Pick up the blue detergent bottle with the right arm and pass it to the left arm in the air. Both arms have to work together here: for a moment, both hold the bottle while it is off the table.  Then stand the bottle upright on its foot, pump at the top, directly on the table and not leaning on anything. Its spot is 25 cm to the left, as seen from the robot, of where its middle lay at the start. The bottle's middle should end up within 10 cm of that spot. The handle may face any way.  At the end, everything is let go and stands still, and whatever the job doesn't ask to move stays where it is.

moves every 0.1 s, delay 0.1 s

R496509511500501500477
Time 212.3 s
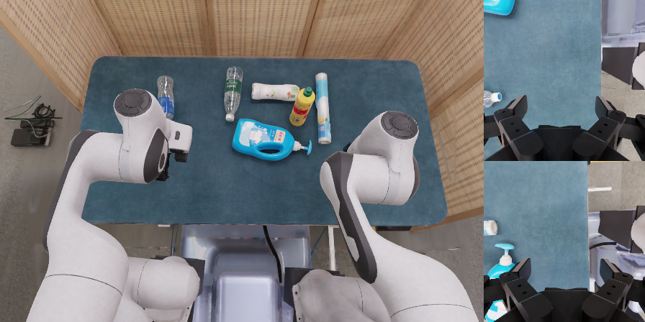C572 R572717309499600495490495401085e562627195 L448714321500600498490498401085e436628204

R491518522501502500477
R487528532501503500477
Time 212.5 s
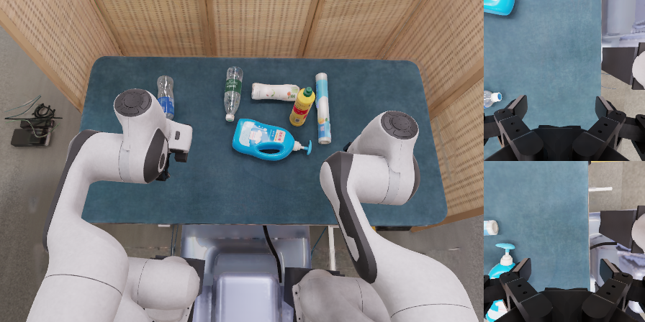C572 R572717309499600496490496401084e562627195 L448714321500600498490498401085e436628204

R487527527499503501492
R484531529498504501500
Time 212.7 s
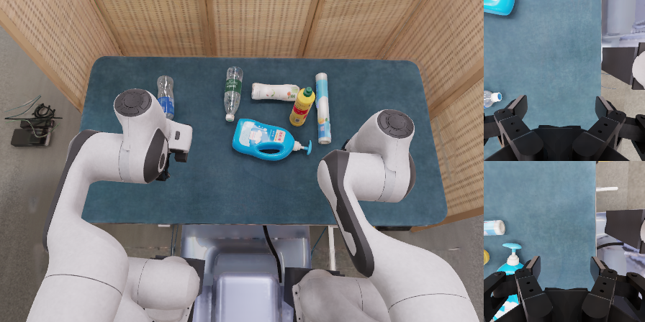C572 R572718313500600498490498401062e562626197 L448714321500600498490498401085e436628204

R482532532498505501500
R480532538499505501500
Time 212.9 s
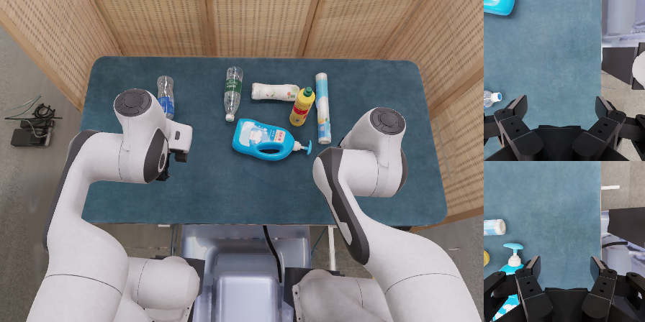C572 R570723317500600498489498401062e563623204 L448714321500600498490498401085e436628204

R483525530498504502500
R483527532498504502500
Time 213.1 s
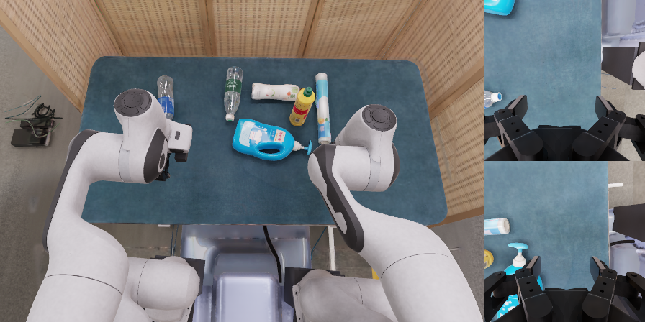C572 R569726320501600499487499401062e563622208 L448714321500600498490498401085e436628204

R483528534499505502500
R481531539500506502500
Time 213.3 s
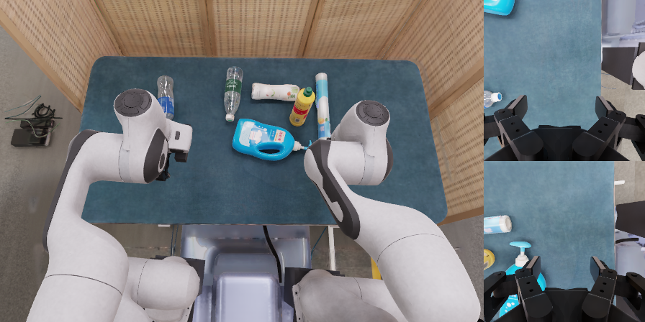C572 R567730324500600498486498401062e563621215 L448714321500600498490498401085e436628204

R483526530499504502500
R482528531499504502500
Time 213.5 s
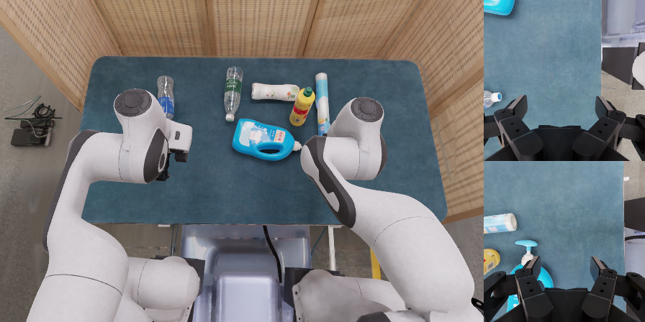C572 R565734330500600500484500401062e563620222 L448714321500600498490498401085e436628204

R482530534499505502500
R480532538500506502500
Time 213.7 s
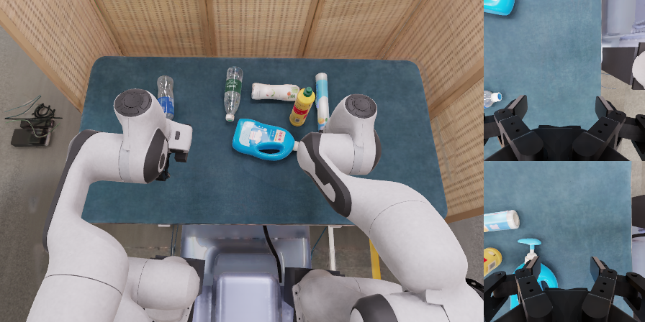C572 R564737334500600500483500401062e563620228 L448714321500600498490498401085e436628204

R483527530499505501500
R483530531499504501500
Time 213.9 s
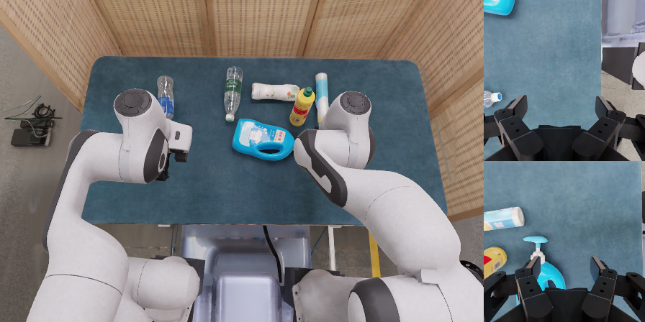C572 R562741338500600501481500402062e564620234 L448714321500600498490498401085e436628204

R483532532499504501500
R483534534499504501500
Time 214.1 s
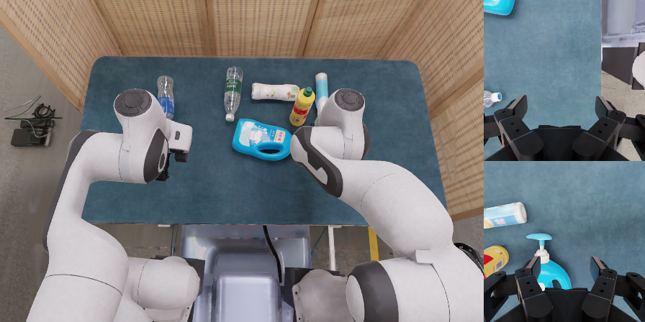C572 R560744342499600500479500402062e564620240 L448714321500600498490498401085e436628204

R486530528499503501500
R488529525
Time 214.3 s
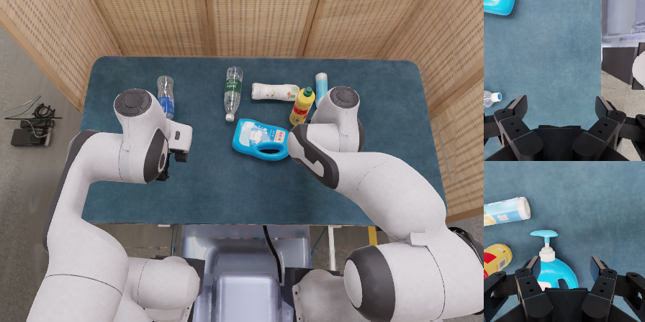C572 R558748346498600501478500402062e564622246 L448714321500600498490498401085e436628204

R490527521
R491524519
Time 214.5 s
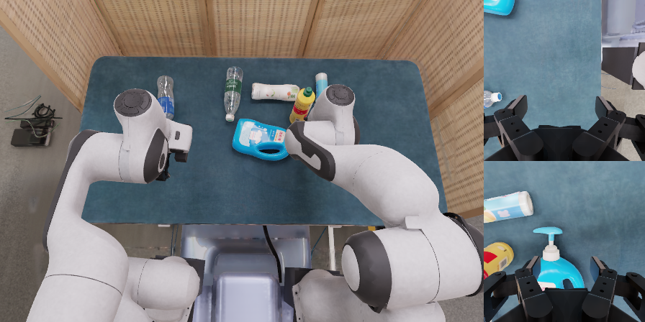C572 R557752349498600500477500403062e564623251 L448714321500600498490498401085e436628204

R492522516
R493519514500502499500
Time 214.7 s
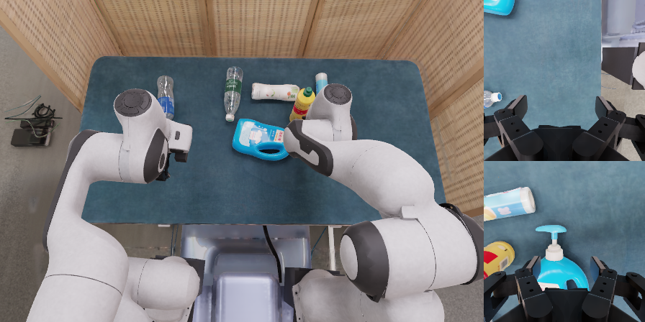C572 R556754351497600500477500403062e564624254 L448714321500600498490498401085e436628204

R494517512
R495515511
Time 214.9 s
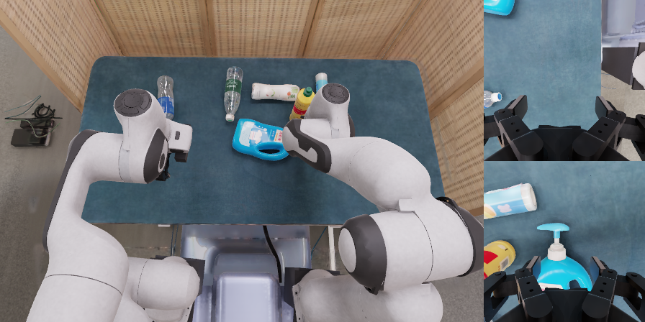C572 R555756353497600500477499403062e564625258 L448714321500600498490498401085e436628204

R495514510
R496514510
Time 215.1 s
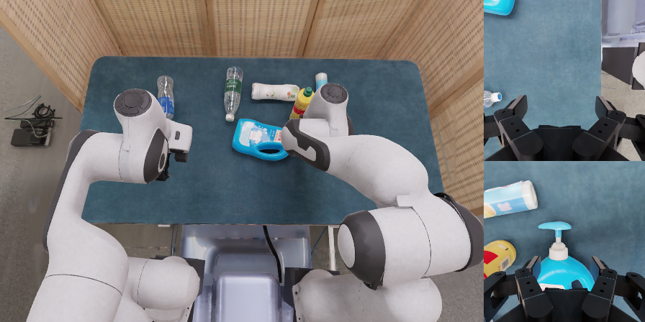C572 R555758354497600500476500403062e564626259 L448714321500600498490498401085e436628204

R496514510
R496513508
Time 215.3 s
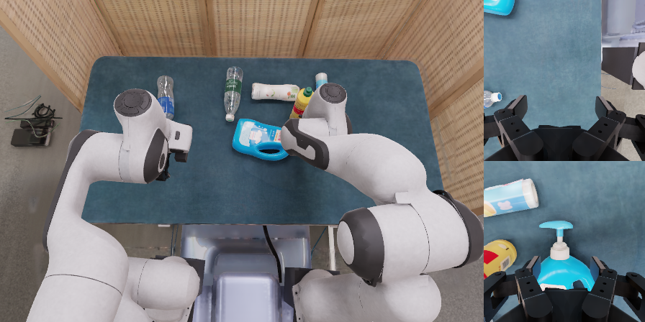C572 R554759355497600500476500403062e564626260 L448714321500600498490498401085e436628204

R497510507
R498508505
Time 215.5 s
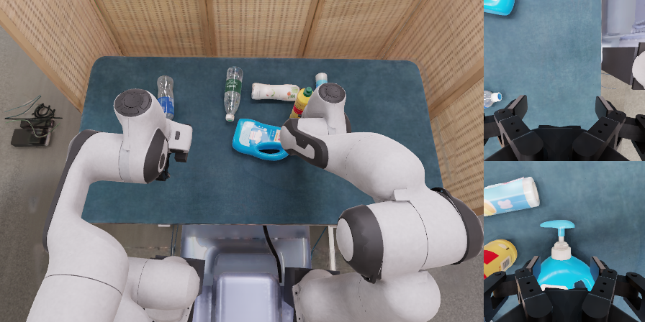C572 R554760355497600500476499403062e564626262 L448714321500600498490498401085e436628204

R498507505
R498506504
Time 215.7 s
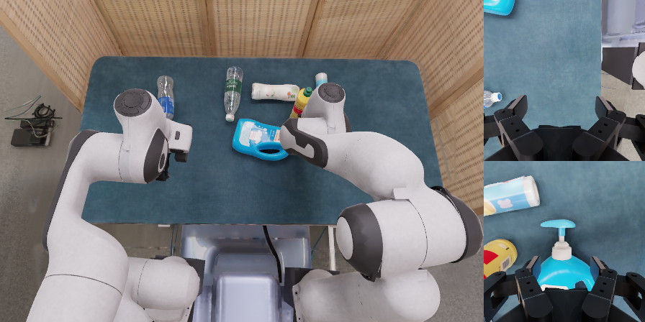C572 R554760355497600500476499403062e564627262 L448714321500600498490498401085e436628204

R498506504
R498506503
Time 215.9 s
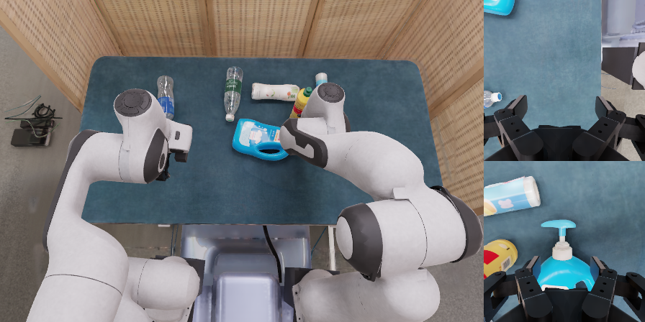C572 R554760356498600500476500403062e564627262 L448714321500600498490498401085e436628204

R499505503
R500503502
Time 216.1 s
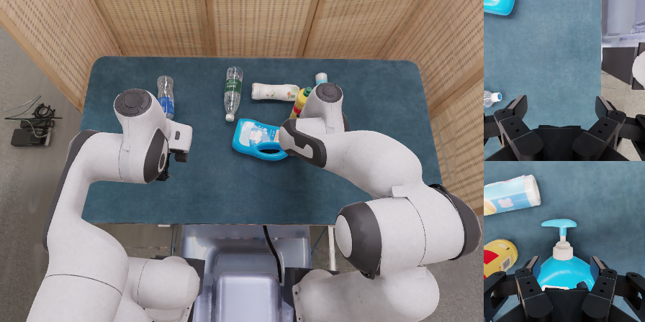C572 R554761356498600500476500403062e564627263 L448714321500600498490498401085e436628204

hold
hold
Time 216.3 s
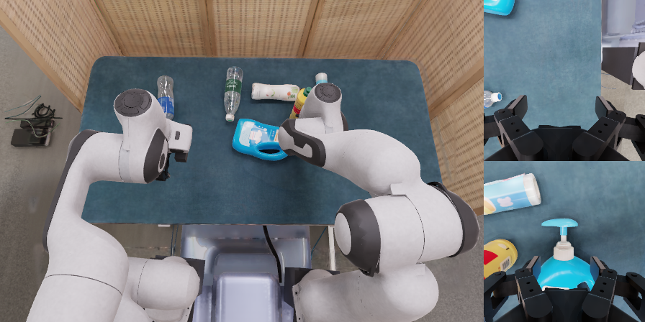C572 R553762357498600500476500403062e564628264 L448714321500600498490498401085e436628204

R501498499
R501498499
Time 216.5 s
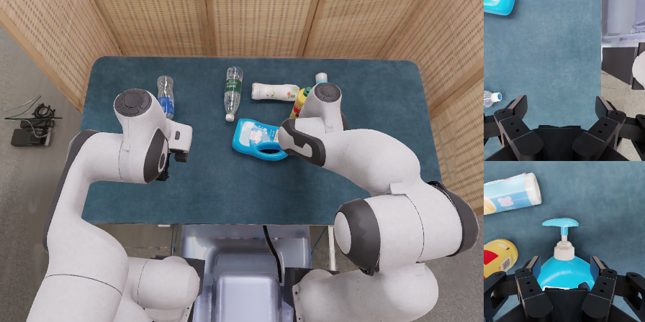C572 R553762357498600500476500403062e564628264 L448714321500600498490498401085e436628204

R501499498
R501499498
R501499498
R501499498
R501499498
R501499498
R500512500
R500523501
R500528501500499501500
R500533501
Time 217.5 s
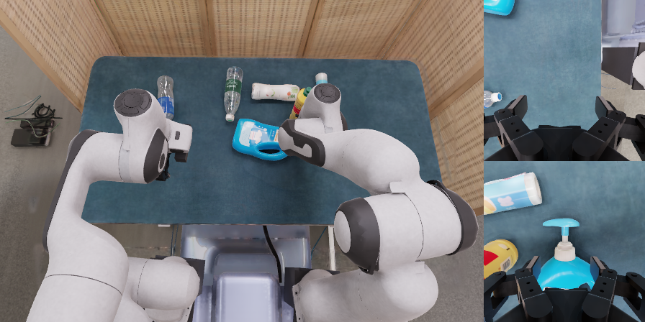C572 R553764357498600501476500403062e564628266 L448714321500600498490498401085e436628204

R500532501
R500528501
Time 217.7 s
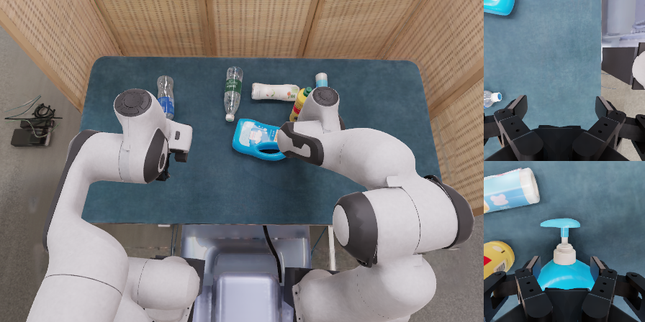C572 R553768357498600500476500403062e564630268 L448714321500600498490498401085e436628204

R501523501
R501516502
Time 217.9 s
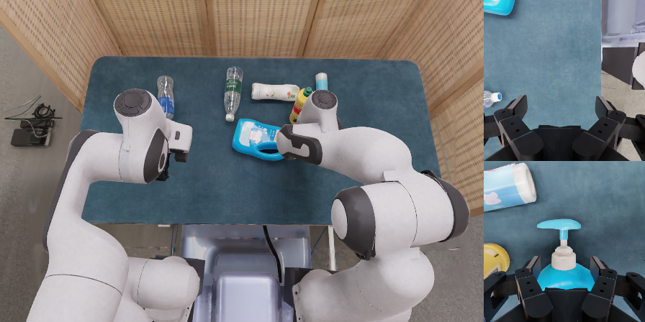C572 R553772357498600500476500403062e564631271 L448714321500600498490498401085e436628204

R501513503
R501512503
